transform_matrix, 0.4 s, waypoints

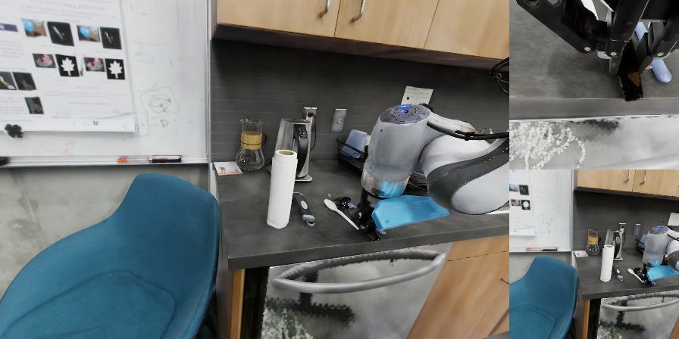R 412 -39 19, 12 -33 -93, -48 -85 24, 20. Camera 185 511 370, 76 -53 -38, -55 -83 7
matrix: 0.871 -0.476 0.123 0.412 -0.415 -0.846 -0.334 -0.039 0.263 0.239 -0.935 0.019; gripper: 0.020

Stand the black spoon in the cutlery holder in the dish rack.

matrix: 0.873 -0.472 0.125 0.409 -0.411 -0.848 -0.334 -0.045 0.264 0.240 -0.934 0.057; gripper: 0.000
